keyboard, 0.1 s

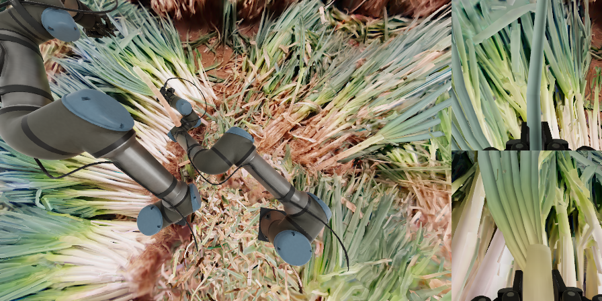R -475 734 549, -69 41 60, 51 -31 80, 30. L -595 447 684, -5 88 47, 87 -20 46, 13. Camera 947, -7 98 21, 100 7 0

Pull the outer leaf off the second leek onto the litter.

R> x1 L> d4 r17 s6 k1 x1
